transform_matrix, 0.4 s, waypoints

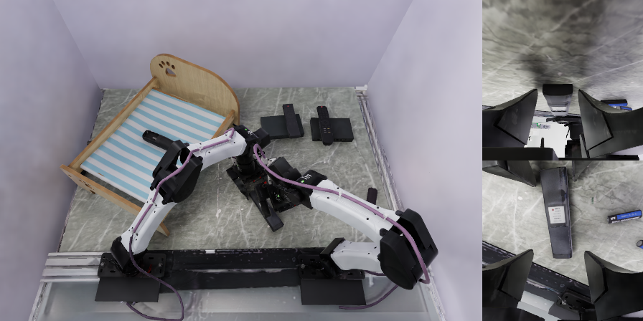R 171 -134 81, 30 25 -92, 42 -90 -11, 75. L 254 -72 16, -19 -13 -97, 52 -85 1, 60. Camera -168 -15 958, 50 -1 -86, 1 -100 2
right matrix: 0.858 0.420 0.296 0.171 0.356 -0.901 0.246 -0.134 0.370 -0.106 -0.923 0.081; gripper: 0.075
left matrix: 0.832 0.521 -0.190 0.254 0.505 -0.853 -0.130 -0.072 -0.230 0.012 -0.973 0.016; gripper: 0.060

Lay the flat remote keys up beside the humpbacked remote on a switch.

right matrix: 0.928 0.241 0.285 0.181 0.080 -0.875 0.477 -0.130 0.364 -0.419 -0.832 0.101; gripper: 0.076
left matrix: 0.831 0.522 -0.190 0.231 0.506 -0.853 -0.129 -0.087 -0.230 0.011 -0.973 0.023
